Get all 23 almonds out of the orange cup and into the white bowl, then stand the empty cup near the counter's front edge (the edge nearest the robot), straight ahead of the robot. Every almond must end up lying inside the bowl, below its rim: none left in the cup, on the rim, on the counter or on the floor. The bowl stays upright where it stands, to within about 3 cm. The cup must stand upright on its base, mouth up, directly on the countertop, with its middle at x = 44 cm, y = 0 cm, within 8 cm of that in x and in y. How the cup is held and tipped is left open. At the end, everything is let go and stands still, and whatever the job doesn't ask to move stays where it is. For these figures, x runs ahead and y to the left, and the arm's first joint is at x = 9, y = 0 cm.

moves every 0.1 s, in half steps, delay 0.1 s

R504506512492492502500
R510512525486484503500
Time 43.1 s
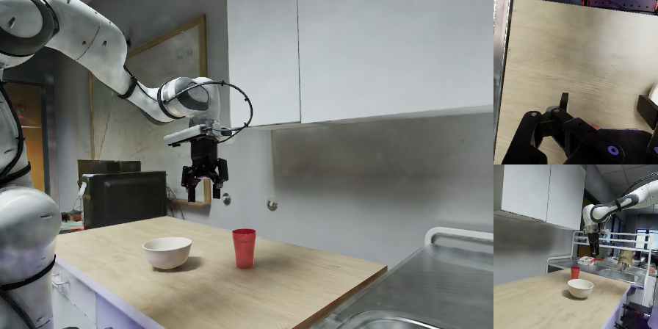C501 R471531461501596472418517555087e394442392

R519522555472468506500
R529528584464456507500
R537532608456450509500
R542538626453448510500
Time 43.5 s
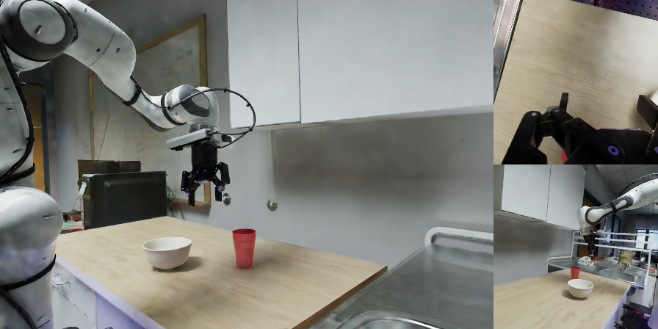C501 R472535469505592460410521537087e401444403

R547540633452448511500
R549538637452448511500
R551538634452448511500
R552536632454450513500
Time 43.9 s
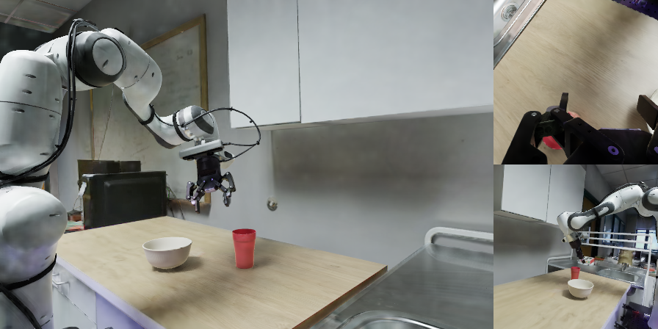C501 R475541485514582444403523510087e412450421

R551534622455450511500
R551534612455450511500
R550534592455450511500
R548532577455452511500
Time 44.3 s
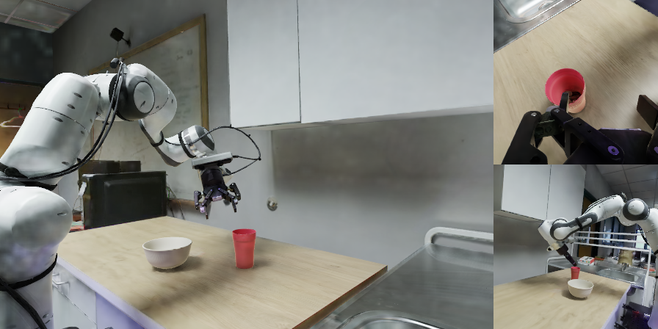C501 R481548500527568432404517478087e420464441

R544528550457456510500
R541524529461458508500
R536514511470468506500
R529504500475474505500
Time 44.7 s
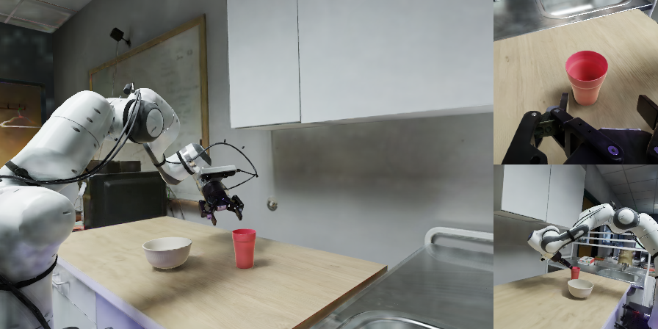C501 R486554507541555427411505454087e421475452

R521494497485484505500
R514490497492490502500
R509488497496494499500
R508488498496496499500
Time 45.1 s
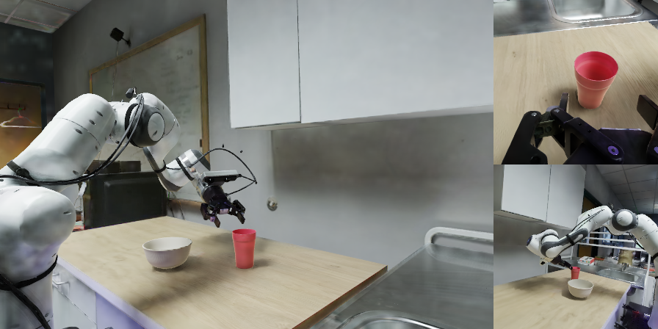C501 R488555507545551427415500448087e422477453

R507490497
R507490497
R504490498
R502492497
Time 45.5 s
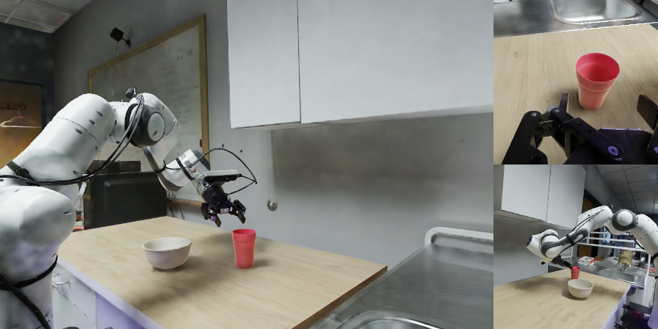C501 R489555507546550427415499447087e422477453

R501494498
R501496498
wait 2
R512506474
R526514450
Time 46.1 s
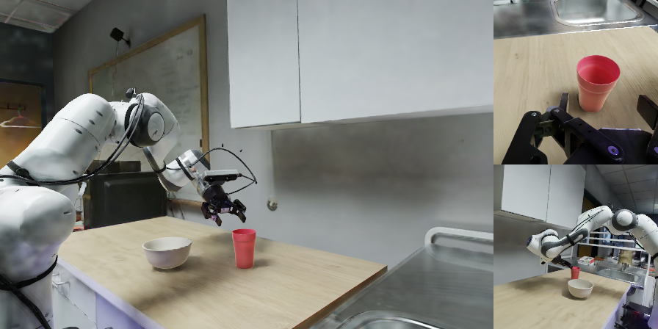C501 R489554506546549426416499446087e422477453

R525514452
R531524449
R529530452507498500500
R528532454507498500500
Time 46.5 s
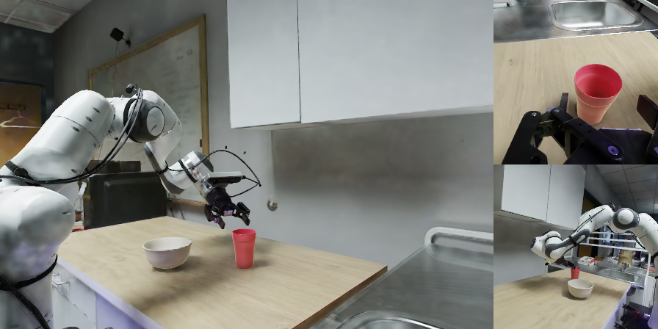C501 R493556500546548425415498447087e422474451

R519526467507498500500
R516524472507498497500
R513524477507498497500
R512524482507500497500
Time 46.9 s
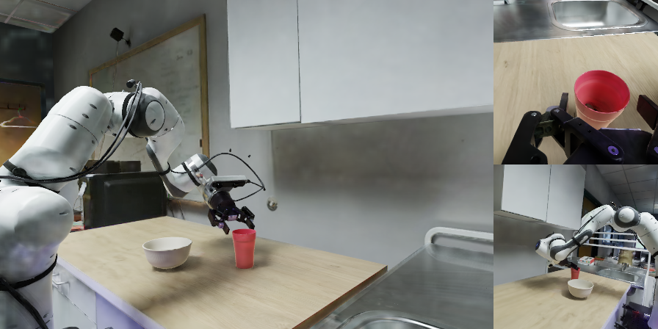C501 R496559494546548425416497446087e424472448

R512522482508500498500
R513522484508500498500
R513520487508500498500
R512518486508500498500
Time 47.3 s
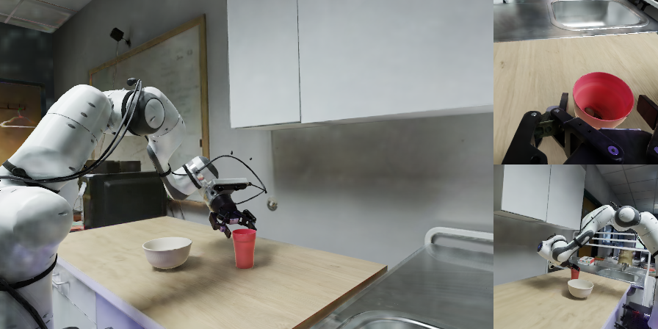C501 R497561491546548425416497446087e424471447

R510518488508500498500
R508516491509500497500
R507514497508500496500
R504512501507500497500
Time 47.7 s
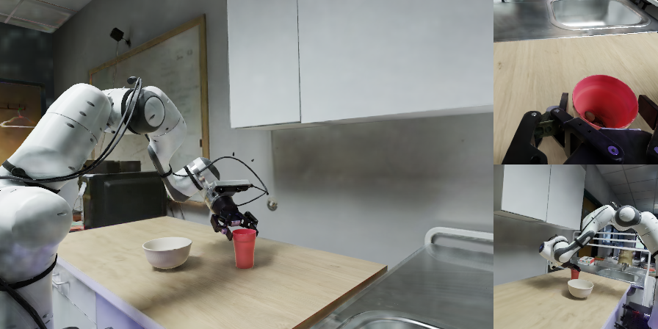C501 R499562489546548425416497446087e425470446

R503510502507500497500
R502510504508500498500
R502510504508500498500
R503508502507500497500
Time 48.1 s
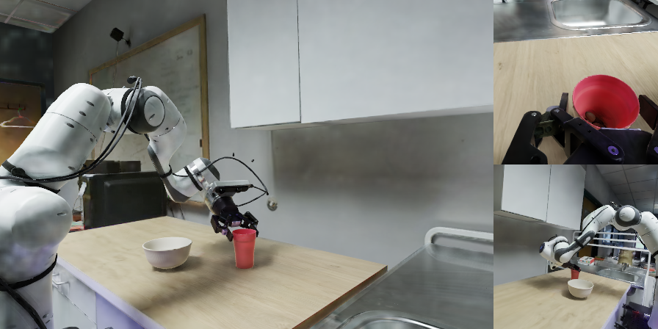C501 R499562489547548426416498446087e425470445

R502506501506500499460
R500504500503500499460
R497502501502500501460
R496500502500500500460
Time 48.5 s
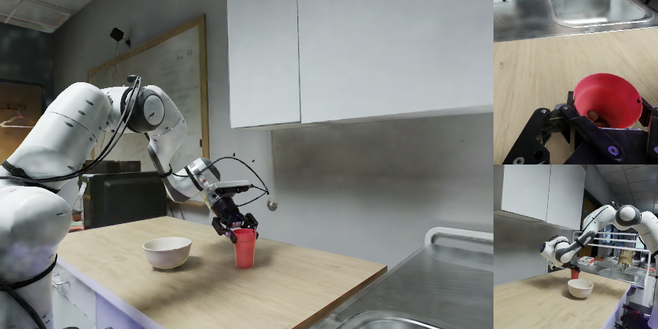C501 R499563489547550427416500446073e425469445

R496500502500500500460
R499500502500500500460
R500500500499500502460
hold
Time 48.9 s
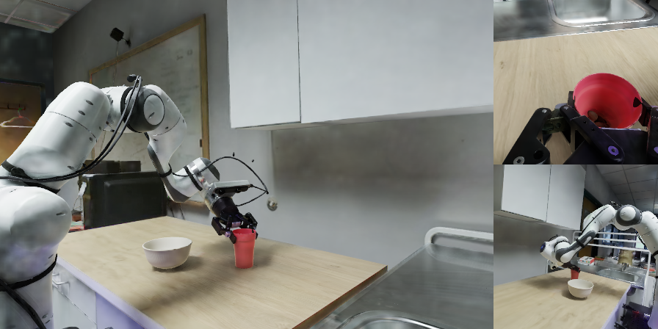C501 R499563489547550427416500446073e425469445

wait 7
R500478500
R497456501
R482416505
R467382510
R421374522513502506490
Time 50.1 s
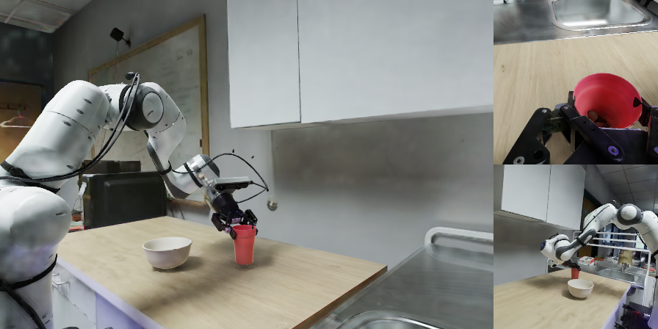C501 R499558489547550427416499445073e424467443

R381380532525502514490
R346408538537502524490
R328432536543500528490
R330458530547500531490
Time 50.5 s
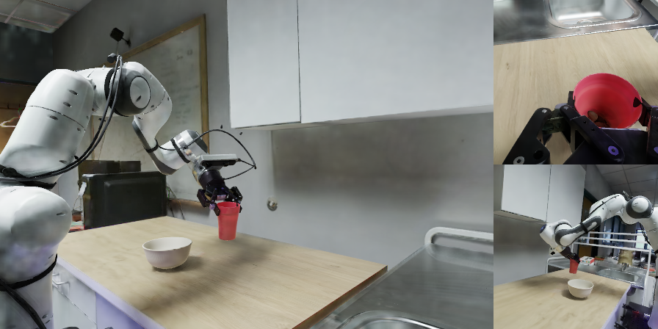C501 R484542495543561434416500446073e417459436

R339480526550500533490
R352498522551502531490
R361508522553504532490
R373516519554504531490
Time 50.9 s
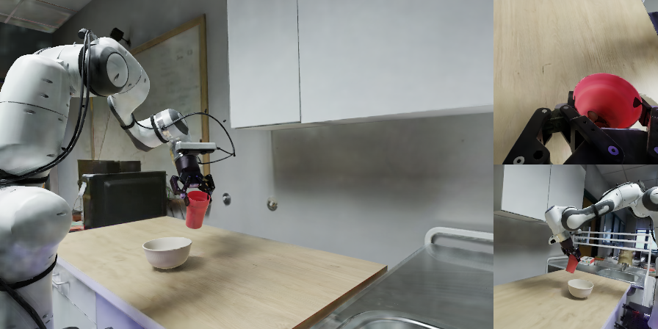C501 R460538501531581451417499444073e408450424

R383520519554504531490
R397524514554504531490
R407528511555504533490
R424532507555504533490
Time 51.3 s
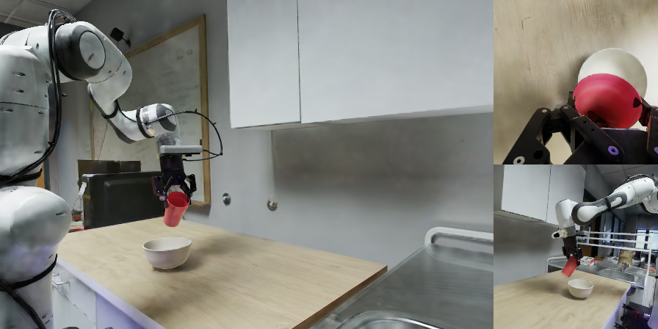C501 R442541506517595474417500445073e401445412

R437534504555502533490
R457532500551502531490
R471530497548502529490
R483522496541504522490
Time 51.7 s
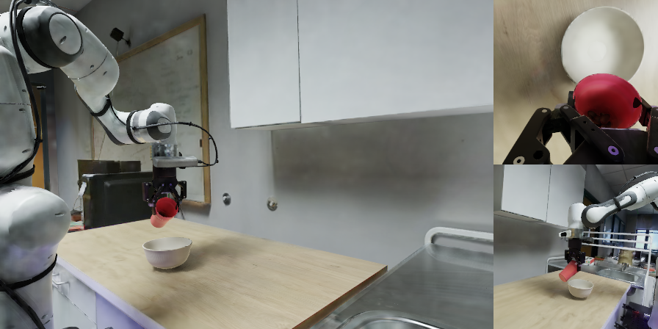C501 R433547508500600498416499445073e395443402

R489516498532504516490
R492506502522502510490
R492498504514502507490
R492492509511502505490
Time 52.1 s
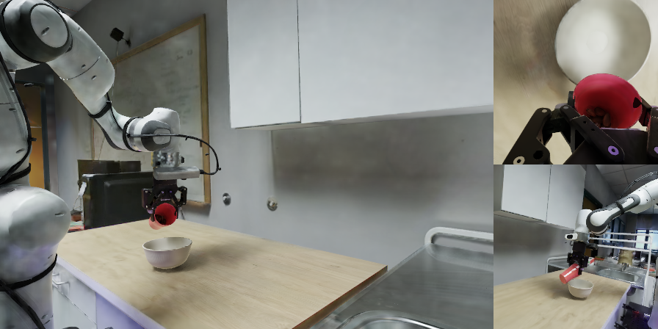C501 R432551507493599510416500446073e393442397

R491490511508502505490
R492490512508502505490
R493490510507500504490
R495492508505500503490
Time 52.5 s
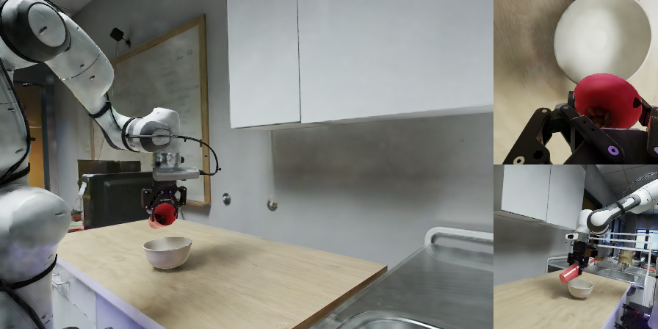C501 R432550507492599513416500446073e393442396

R495494504
R496498502
hold
hold
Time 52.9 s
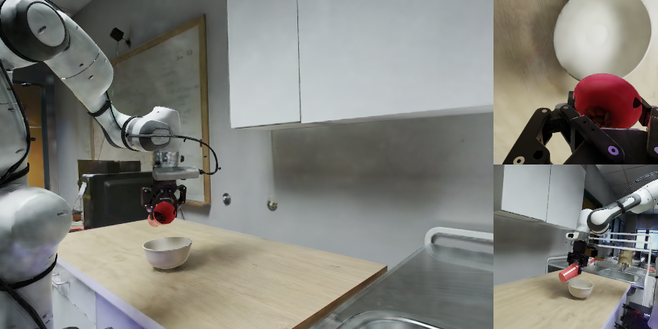C501 R431549508491599514416500446073e393442396

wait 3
R501506498510500507490
R502514497520500513490
R501522491533500519490
R503528485538500522490
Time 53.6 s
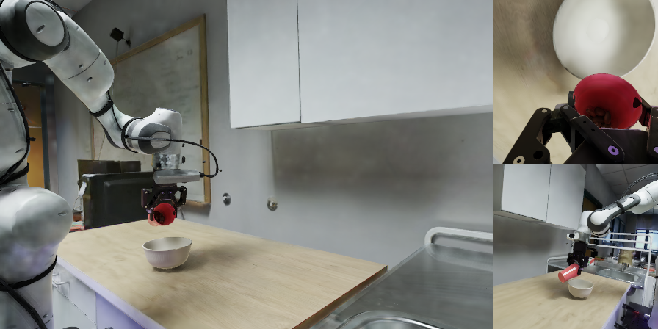C501 R431551509486597521416500446073e393442395

R500530481541500525490
R500528481541500525490
R500522486539500521490
R499516490534500517490
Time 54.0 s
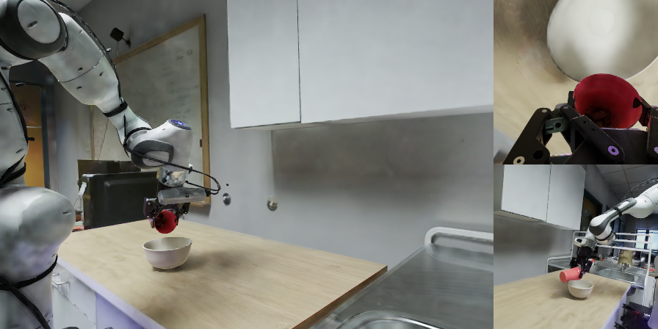C501 R432555506474587541415499447073e395442392

R497510493529498514490
R498506496528498516490
R497502498528498516490
R496502499527496518490
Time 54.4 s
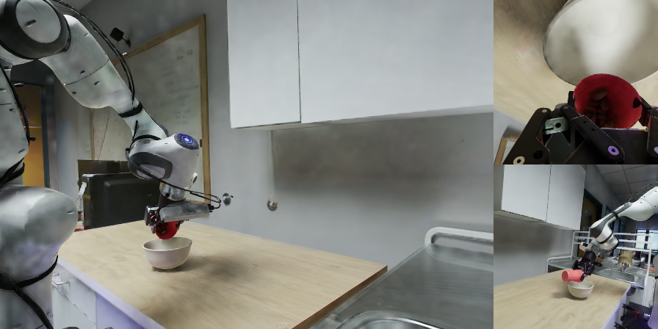C501 R433558505467577555415501448073e397442390

R496502499527496518490
R496502502527494518490
R496502502528494519490
R498502503528496519490
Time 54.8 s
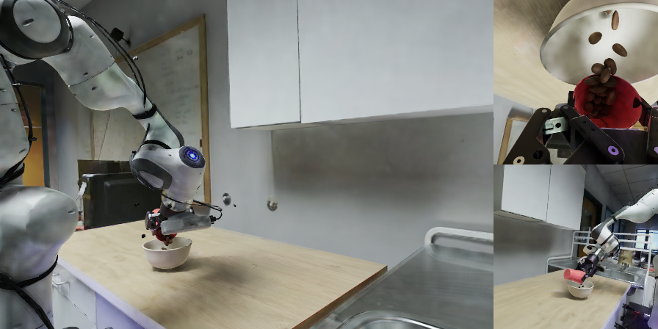C501 R433558503462566565414501448073e399442390

R501502503524496518490
R501502503521496516490
R501500506513496509490
R501498506508496505490
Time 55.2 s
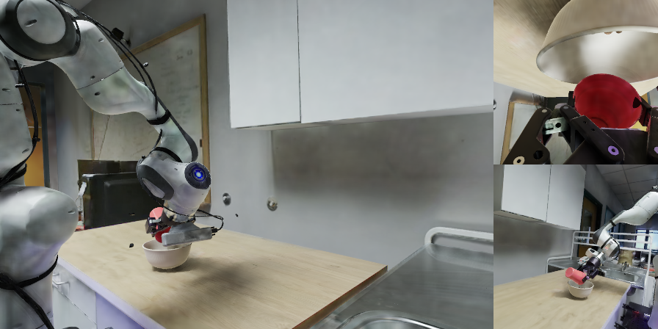C501 R433559502457555572414501448073e402443392

R498496506505496503490
R497494508502496504490
R498494506502496504490
R500496507
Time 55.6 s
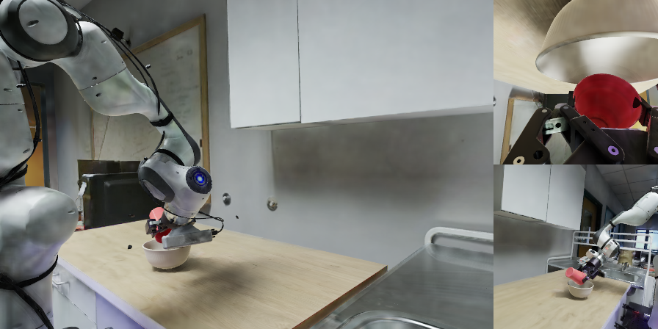C501 R433559502456552573415501448073e402443393

R503498507
R506502506
R502502504
R501504503
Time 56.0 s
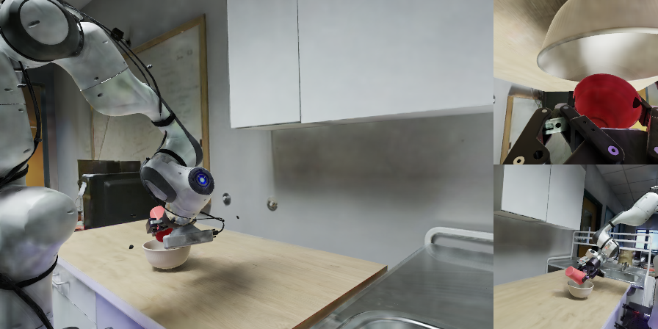C501 R433558503455551573415500447073e403443394

hold
hold
hold
hold
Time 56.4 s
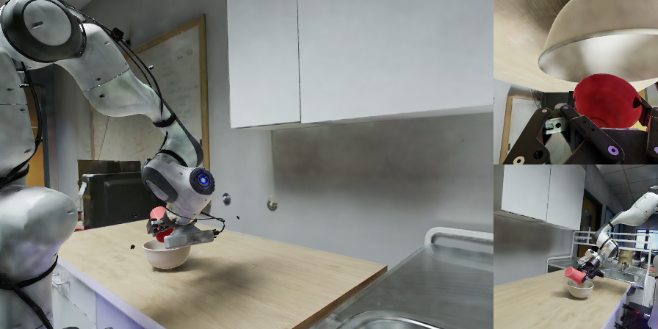C501 R433559503454552573415500447073e403443395

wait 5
R499490497492500495490
R501480496483500489490
R503464495472502481490
R504448493463504476490
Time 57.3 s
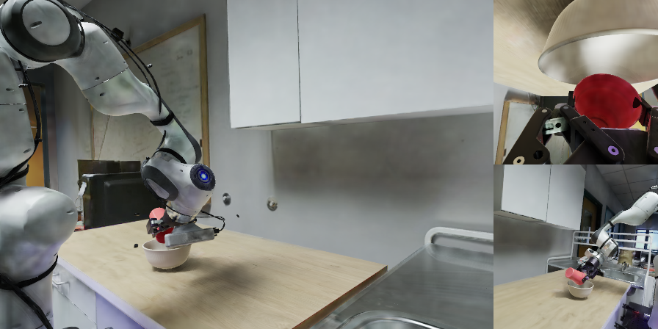C501 R433559503455557569417500445073e402443393

R506438487460508474490
R509436482459510471490
R513440473459512471490
R515446469459512471490
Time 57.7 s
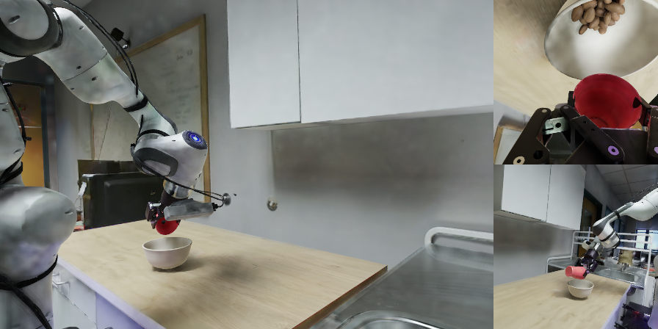C501 R434551500465578552417500444073e394443385

R520452465458512473490
R520456463457512474490
R519460460456512476490
R519462457456512476490
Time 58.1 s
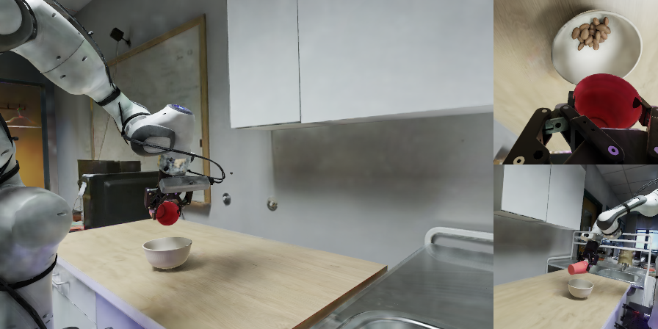C501 R437546495478591536416501446073e388443381

R520466455456512476490
R521468454456512476490
R522472452456512476490
R522476452456512476490
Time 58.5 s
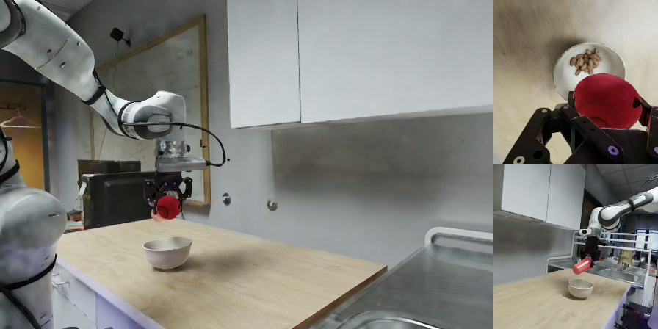C501 R440541488492599514414501449073e383444381

R522480452456512476490
R522484452455512478490
R523490453455512478490
R524496456454512479490
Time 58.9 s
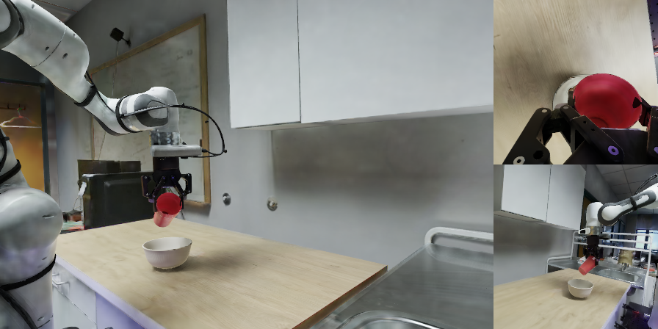C501 R443539479506599490412501453073e381444384

R526502457454512479490
R525506459454510479490
R525512459454510479490
R524518460454510479490
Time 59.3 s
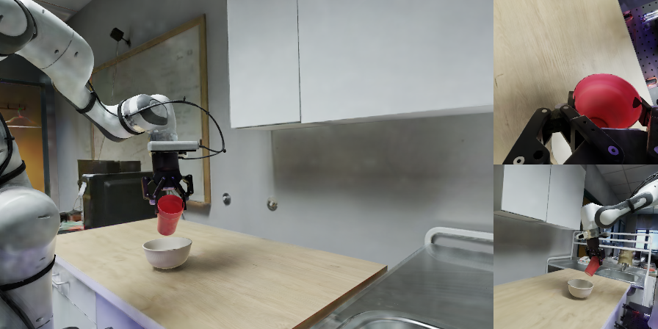C501 R448539468519591463410500456073e384443391

R521524461454510479490
R520530463453508481490
R520538465453508481490
R518544469451508480490
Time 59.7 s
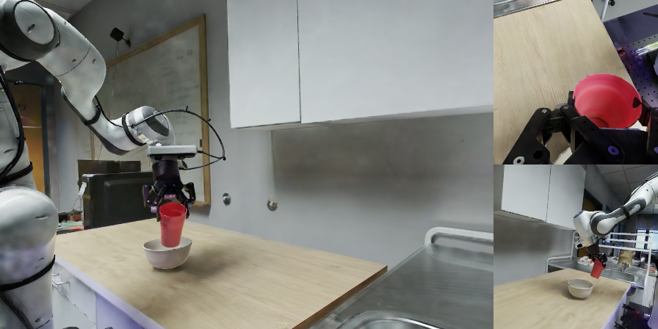C501 R451542461526578444409500459073e389443398

R516556472451506480490
R515562477453504481490
R509550489467504488490
R504550498479504491490
